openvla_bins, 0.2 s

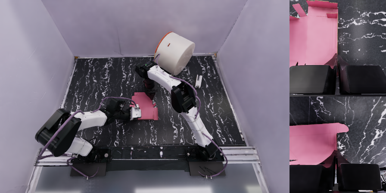R 46 2 950, 13 47 87, 99 -10 -10, 1. L -50 138 880, 82 21 53, 3 91 -41, 1. Camera 856, 0 -51 -86

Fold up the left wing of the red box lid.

128 128 129 129 128 128 0 128 129 128 128 128 128 0
